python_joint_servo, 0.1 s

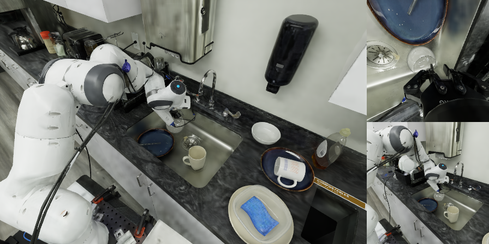R joints 13 36 -6 -106 59 152 -33, 698 129 -5, 30 40 -87, 11 89 45, 38. Camera 35 -391 744, 60 38 -70, 54 -84 0
arm.servo_j([0.235, 0.625, -0.106, -1.845, 1.036, 2.656, -0.570])
arm.gripper.move(0.038)

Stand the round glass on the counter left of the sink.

arm.servo_j([0.237, 0.692, -0.095, -1.787, 1.046, 2.670, -0.571])
arm.gripper.move(0.037)
